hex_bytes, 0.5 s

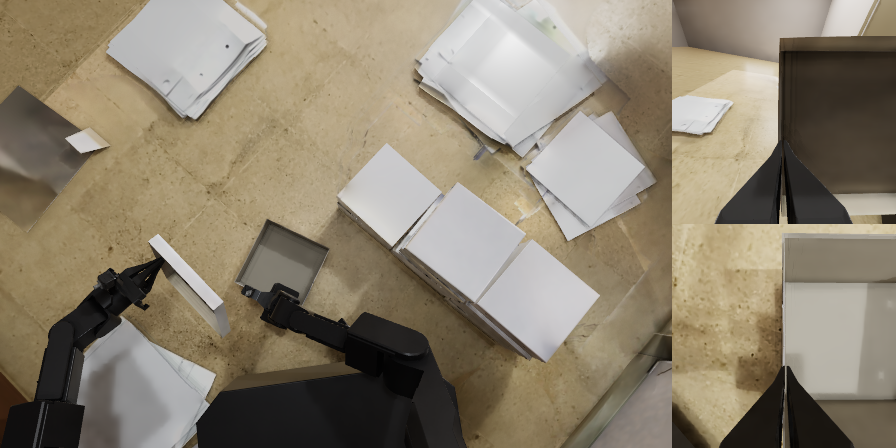R -169 1348 -27, -29 94 15, 44 0 90, 2. L -385 1060 59, 70 17 70, 72 -16 -68, 2. Camera 1416, 0 99 13, 100 0 0

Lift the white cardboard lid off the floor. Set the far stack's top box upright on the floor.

7F67F980A800800800FC87F88068007FE7FE7FDFE1
